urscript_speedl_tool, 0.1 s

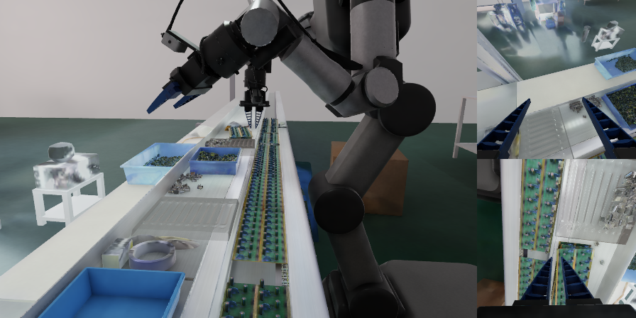R 62 232 1499, -1 100 -5, -99 -2 -11, 17. L -160 83 798, -75 59 29, 36 0 93, 101. Camera 311, 0 24 97, 100 0 0

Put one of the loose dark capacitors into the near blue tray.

speedl(in_tool([0.103, 0.075, 0.020, -0.01, 0.00, -0.08]), a=5) # right
rq_move(211) # right
speedl(in_tool([0.000, 0.000, 0.000, 0.00, 0.00, 0.00]), a=5) # left
rq_move(0) # left
